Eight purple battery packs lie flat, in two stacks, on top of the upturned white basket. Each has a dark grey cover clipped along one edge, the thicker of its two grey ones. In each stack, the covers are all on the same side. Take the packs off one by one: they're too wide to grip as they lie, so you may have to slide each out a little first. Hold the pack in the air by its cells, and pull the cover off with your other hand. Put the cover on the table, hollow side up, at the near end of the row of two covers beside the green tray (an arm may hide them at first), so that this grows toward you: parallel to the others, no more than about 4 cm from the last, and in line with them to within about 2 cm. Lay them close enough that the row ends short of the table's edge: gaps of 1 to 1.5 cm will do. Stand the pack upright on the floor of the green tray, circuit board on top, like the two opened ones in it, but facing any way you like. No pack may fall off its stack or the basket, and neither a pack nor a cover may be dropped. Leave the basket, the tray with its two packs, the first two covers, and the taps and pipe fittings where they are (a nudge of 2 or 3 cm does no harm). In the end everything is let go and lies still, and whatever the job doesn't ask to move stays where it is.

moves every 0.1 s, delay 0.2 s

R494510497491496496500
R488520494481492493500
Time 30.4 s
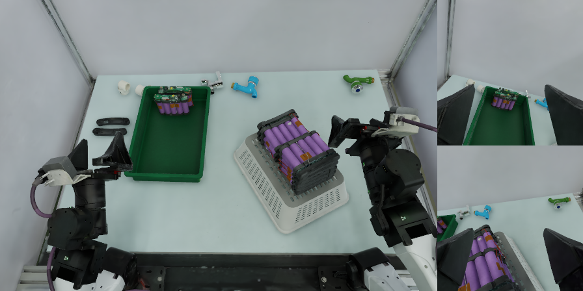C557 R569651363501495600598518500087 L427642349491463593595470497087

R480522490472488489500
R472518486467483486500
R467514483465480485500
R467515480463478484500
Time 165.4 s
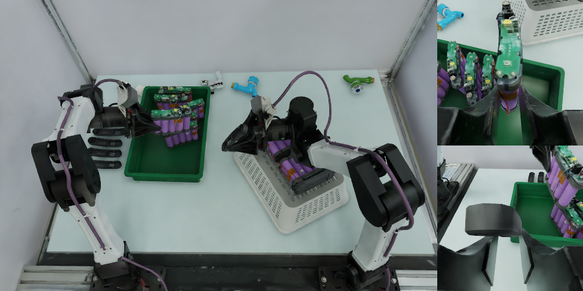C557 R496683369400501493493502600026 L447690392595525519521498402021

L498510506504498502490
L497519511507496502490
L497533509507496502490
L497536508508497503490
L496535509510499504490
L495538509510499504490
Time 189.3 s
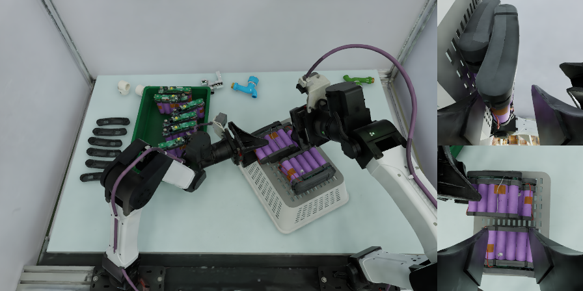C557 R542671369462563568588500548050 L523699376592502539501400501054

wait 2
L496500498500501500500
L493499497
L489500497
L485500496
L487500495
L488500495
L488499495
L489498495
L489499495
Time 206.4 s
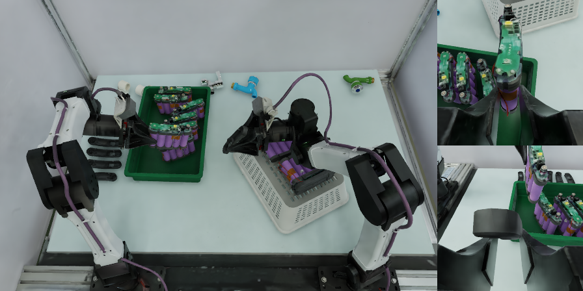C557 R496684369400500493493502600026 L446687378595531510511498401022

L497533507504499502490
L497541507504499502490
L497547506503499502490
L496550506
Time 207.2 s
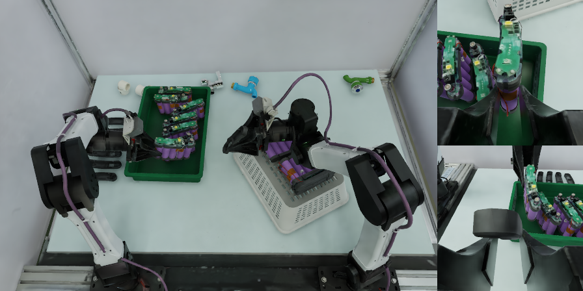C557 R496684369400500493493502600026 L446706378594532512511503401022

L496532504
L497528504
L497528502
L497529502
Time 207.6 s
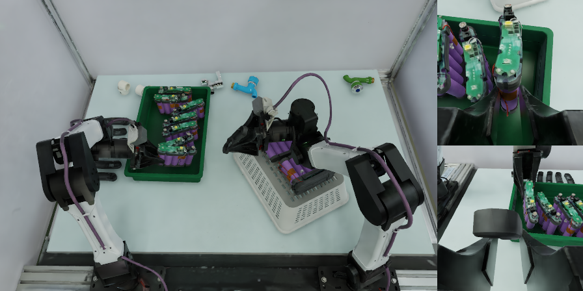C557 R496684369400500493493502600026 L446714378594532512512502401022

L498529501497500500490
L498529501497500500490
L498524499496500500490
L497523497496500502490
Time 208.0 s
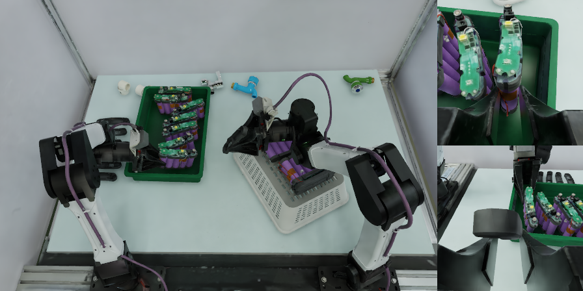C557 R496684369400500493493502600026 L446719379594531512512502401022

L497520496496500503514
L496518496496501504510
L496518496496501504509
L496517497496501504500
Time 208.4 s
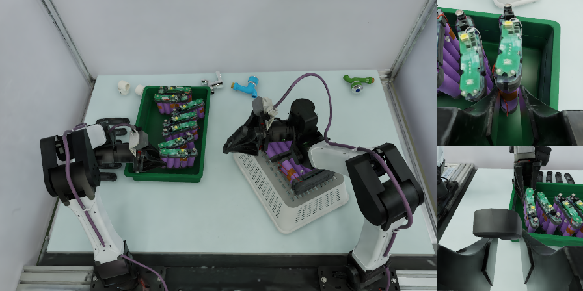C557 R496684369400500493493502600026 L447720379595528513513502401027

L493503491493502503500
L489489485490502503500
L486464484489502502500
L485442487489502503500
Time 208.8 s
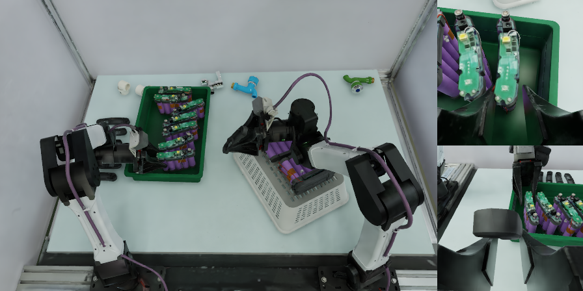C557 R496684369400500493493502600026 L447719378595527513513500401031

L489428491494502505540
L494423493497503507540
L517437496502503508538
L538452501504503509511
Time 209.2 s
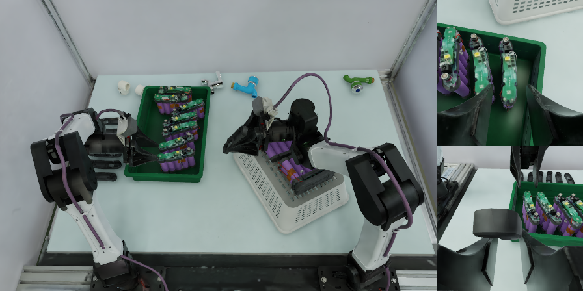C557 R496684369400500493493502600026 L444701378596526514515497401055

L559463501504502507506
L571465505506501506500
L571465508506497503500
L569463514506493502500
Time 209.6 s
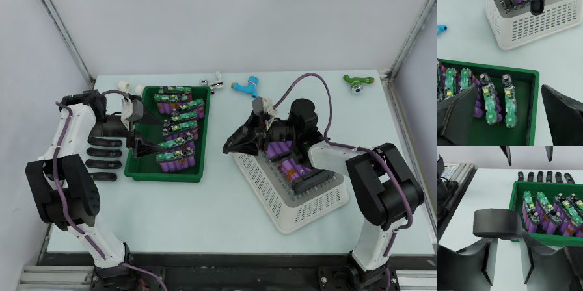C557 R496684369400500493493502600026 L456681376595529512510508401079

L569465514504492501500
L569466514504491500500
L560474515503490501500
L550480516502490501500
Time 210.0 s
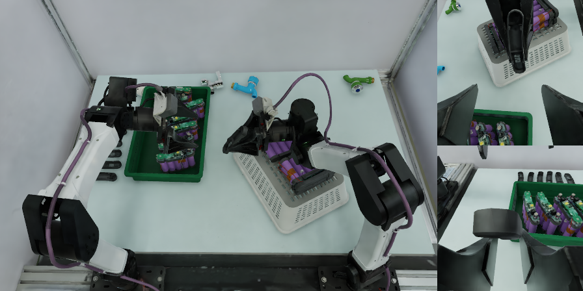C557 R496684369400500493493502600026 L480666369597525506502515401079

L536493523503488502500
L528500529504488501500
L525505533506487501500
L525511534505487501500
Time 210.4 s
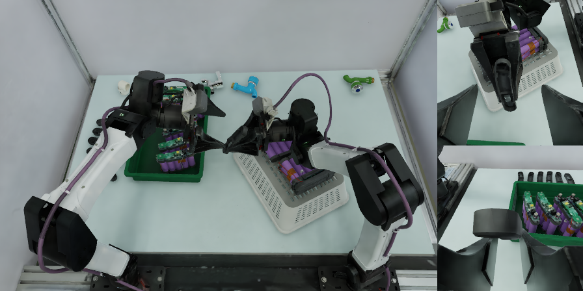C557 R496684369400500493493502600026 L496660364597523502499514401079

L527517532503488502500
L527522530502489502500
L519527521497493503500
L512531511493496504500
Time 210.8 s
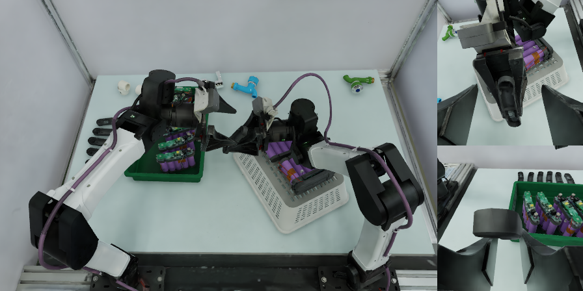C557 R496684369400500493493502600026 L503659365598522503499517401079

L506526512494496504500
L505521513496495504500
L505518515497494504500
L505517516498494504500
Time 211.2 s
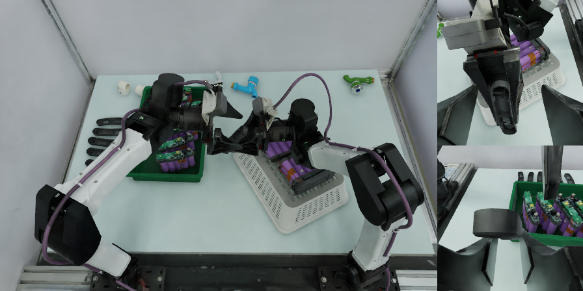C557 R496684369400500493493502600026 L505663364597522500497513401079

L505517517499494504500
L505516517499493503500
L505514517500493503500
L503508515501493502500
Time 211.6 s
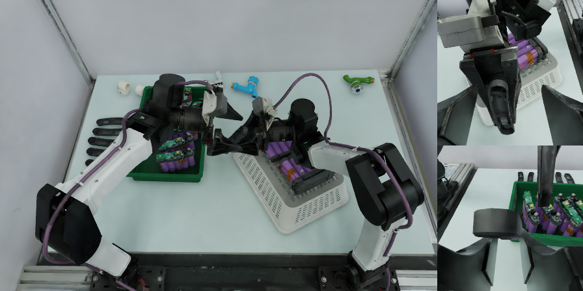C557 R496684369400500493493502600026 L506665364597523499496511401079

L501502512503494501500
L499500509503495501500
L499500506502497501500
L499501503
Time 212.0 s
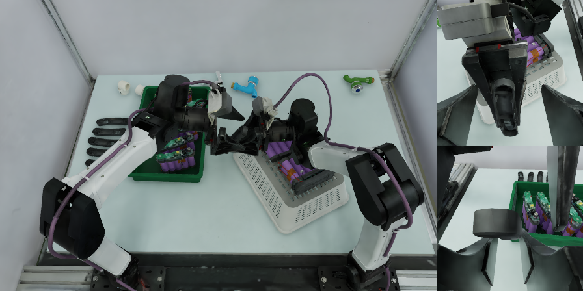C557 R496684369400500493493502600026 L507667367597525502500510400079

hold
hold
hold
hold
